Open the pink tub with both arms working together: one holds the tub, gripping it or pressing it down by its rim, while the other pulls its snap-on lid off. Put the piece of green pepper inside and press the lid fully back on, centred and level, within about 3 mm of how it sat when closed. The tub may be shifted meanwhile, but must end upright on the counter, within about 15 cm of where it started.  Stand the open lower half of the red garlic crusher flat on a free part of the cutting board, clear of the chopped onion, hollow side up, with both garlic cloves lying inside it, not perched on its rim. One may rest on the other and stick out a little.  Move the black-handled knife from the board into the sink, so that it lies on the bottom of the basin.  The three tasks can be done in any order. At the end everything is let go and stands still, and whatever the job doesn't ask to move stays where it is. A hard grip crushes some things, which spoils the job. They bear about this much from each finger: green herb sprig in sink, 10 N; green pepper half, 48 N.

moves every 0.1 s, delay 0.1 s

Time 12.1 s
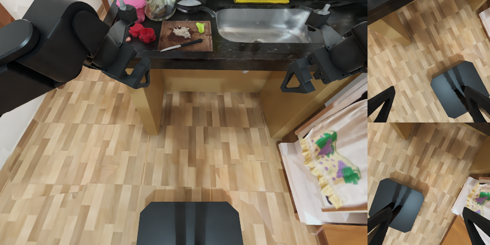C559 R569573322487595530592500540099e637542263 L466573327517593534588501453099e390543281

B519508500
B519508500
B519509500
B519509500
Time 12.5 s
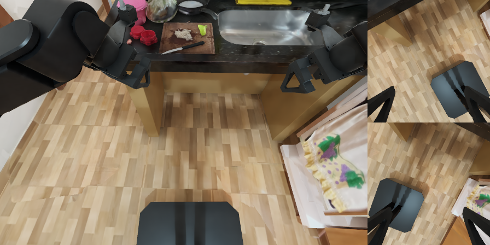C560 R567573320487595530592500539099e634542260 L464573326518593534588501452099e387543281

B519509500
B519508500
B519508500
B519508500
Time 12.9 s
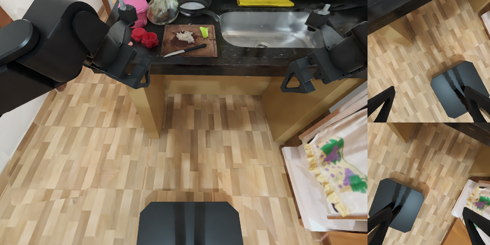C560 R568578321487595530592500540099e635546261 L465578327517593534588501452099e388548281

B518508500
B518509500
B518509500
B519509500
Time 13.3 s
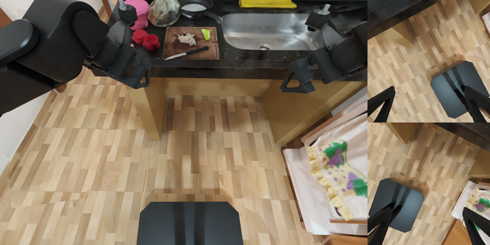C559 R568574319487595530592500539099e636543259 L466574325518593534588501452099e389544280

B519508500
B519508500
B519508499
B519508500
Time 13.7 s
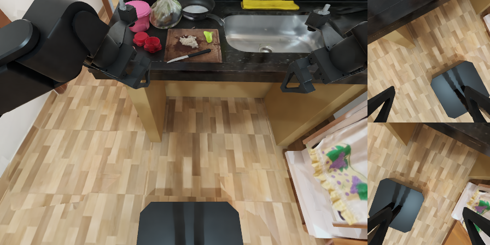C560 R567577318487595530592500540099e634546259 L464577324517593534588501452099e387547278

B519508500
B519509500
B519509500
B519509500
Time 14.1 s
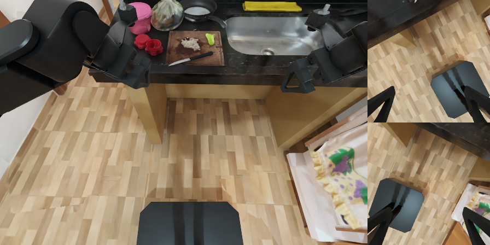C559 R571575323487595530591500541099e640543264 L469574327517593534588501453099e392545280

B519508500
B519508500
B519508500
B519508500
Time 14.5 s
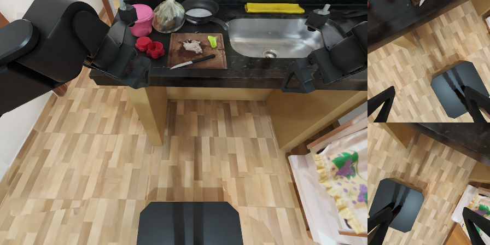C560 R568576322487595530592500539099e635545262 L465576328518593534587501452099e388546283

B519508499
B519509500
B518509500
B518509500
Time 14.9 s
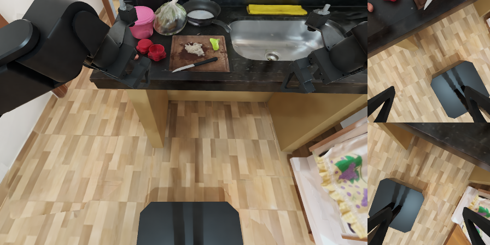C560 R567575322487595530592500540099e634544262 L464575326517593534588501453099e387545280

B519508500
B519508500
B519508500
B519508500
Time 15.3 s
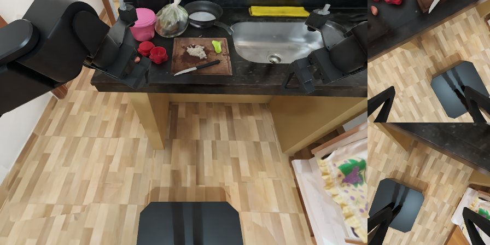C560 R567574321487595530592500539099e634543261 L464574327518593534588501452099e387544282

B519509500
B519509500
B519509500
B519508500
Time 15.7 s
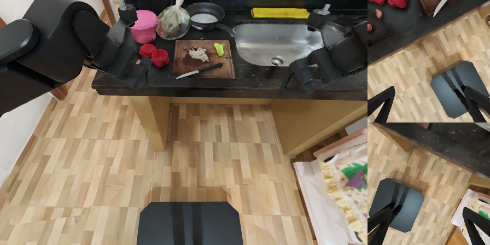C560 R568574323487595530592500539099e635543262 L465574328518593534588501452099e388544283

B519508500
B519508500
B518508500
B518508500
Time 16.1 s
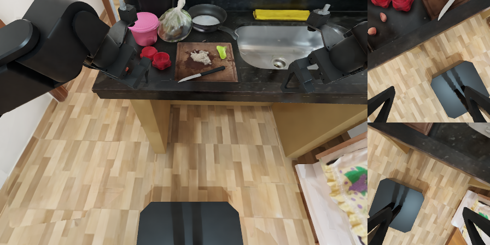C560 R569574321487595530592500540099e636543262 L466574326517593534588501453099e389544280

B518509500
B519509500
B519509499
B519508499
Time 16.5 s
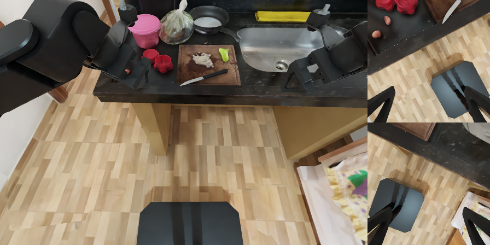C560 R568572325487595530591500540099e636541265 L465572329517593534588501453099e388542283

B519508500
B519508500
B519508500
B519508500
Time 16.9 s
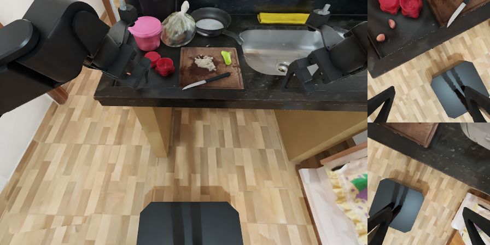C560 R569575320488595530592500539099e636544259 L467575326518593533587501451099e389545281

B519509500
B519509500
B519509500
B519508500
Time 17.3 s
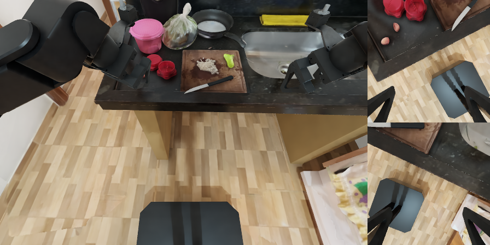C560 R569575323487595530592500539099e636544263 L466575329518593534588501452099e389545283

B519508500
B519508500
B518508500
B518509500
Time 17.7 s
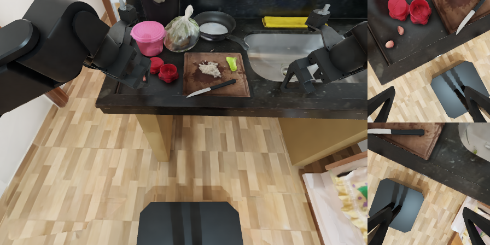C560 R566574320487595530592500539099e633543259 L463574326518593534587501451099e386544281

B518509500
B519509500
B519508500
B519508500
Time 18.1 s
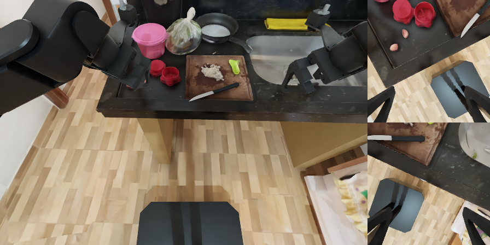C560 R570575321487595530592500539099e637543261 L467574327518593534588501452099e390545282

B519508500
B519508500
B519508499
B519509500
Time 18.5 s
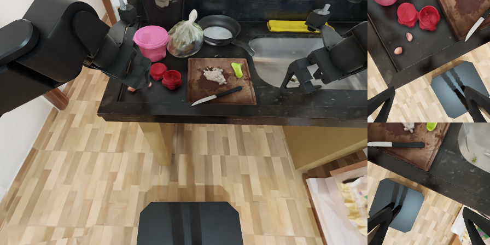C561 R568576321487595530592500540099e636545262 L466576326517593534588501452099e389546280

B519509500
B519509500
B519508500
B519508500
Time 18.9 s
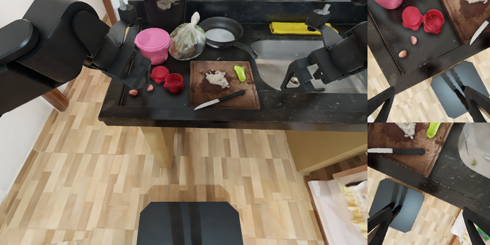C560 R567571325487595530592500540099e635540265 L465571330517593534588501452099e388541284

B519508500
B519508500
B519509500
B519509500
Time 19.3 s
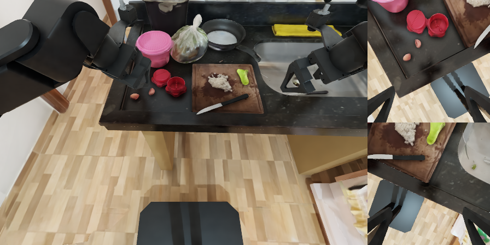C560 R571577324487595530591500541099e639545266 L468576328517593534588501453099e392547281

B519509500
B519508500
B519508500
B518508500
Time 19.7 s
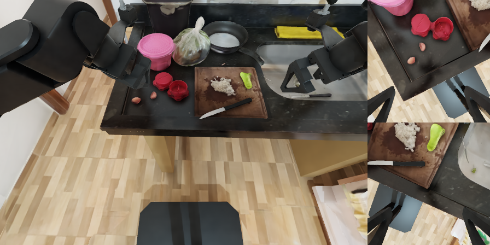C560 R571575321487595530592500539099e638544260 L468575327518593534588501452099e391545281

B518508500
B518509500
B519508499
B519509499
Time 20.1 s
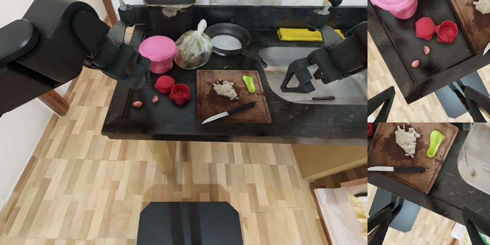C560 R570574323487595530592500540099e637543263 L467574328517593534588501452099e390544282

B519508500
B519509500
B519508500
B519508500
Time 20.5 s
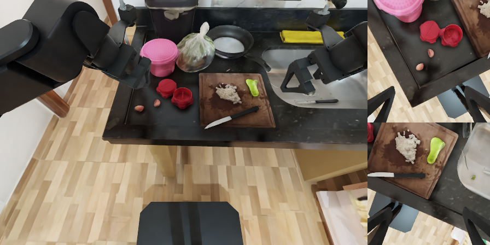C560 R569574319487595530592500539099e637543259 L467574325518593534588501452099e390544279

B519508500
B519508500
B519509500
B519509500
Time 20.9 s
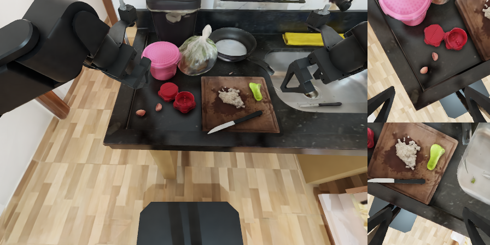C559 R570577319487595530592500540099e638546260 L468577324517593534588501452099e391547278

B519509500
B519509500
B519508500
B518508500
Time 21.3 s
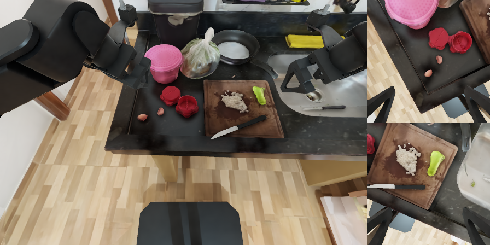C560 R567574321487595530591500540099e635542262 L464573326517593534588501453099e387544279

B518508500
B518508500
B519508500
B519509500
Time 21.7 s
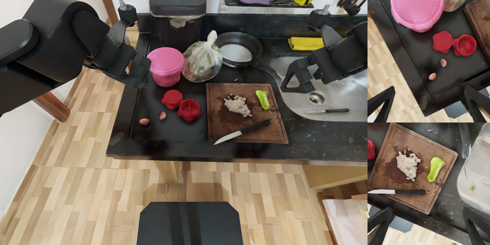C559 R569574322487595530592500540099e637543262 L466574326517593534588501453099e389544280

B519509500
B519509500
B519508500
B519508500
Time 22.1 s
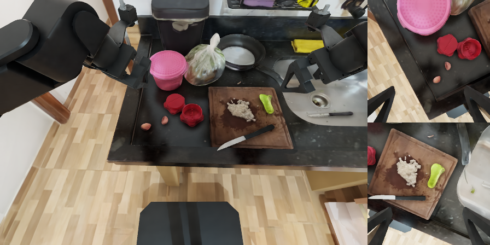C560 R568576321487595530592500539099e635545261 L465576327518593534588501452099e388546282

B519508500
B514506500
B510505500
B505503500
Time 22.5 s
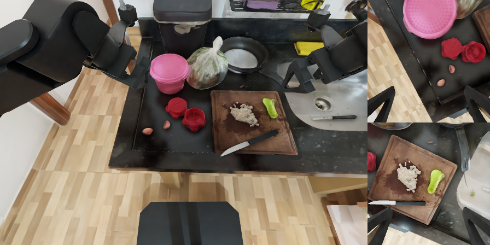C560 R567574321488595530592500539099e634543260 L465574327518593533587501451099e387544282

hold
hold
hold
R496501501502498499500 L503501502500502501500
R492503503505496498500 L506504504500505503500
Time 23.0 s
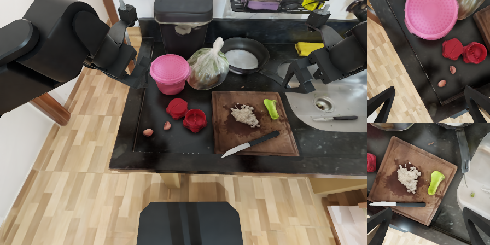C560 R568574321488594531592499539099e634543260 L465574327518593533587501451099e388544282

R483507505511490496500 L512510509500510507460e510483517
R473510505515484495500e497493510 L518514513499513510460e516477525
R465514502516480495460e494495513 L523516517499517514460
R468511505519479492460 L527520519500520514460
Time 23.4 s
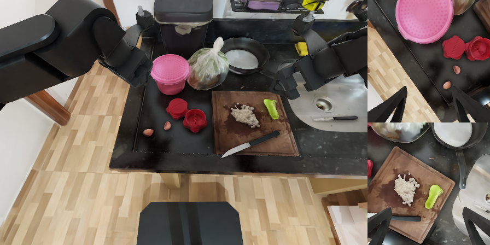C560 R560578325488586550582480553085e633543263 L471578331512594531574512434049e393538289

R467511506518481493460 L527522521500520515470
R462516504517480494460 L525520522500519515486e537474533
R461518504517479494467 L525517523500517514500e539468532
R467520505516481493484 L521514521500517515500
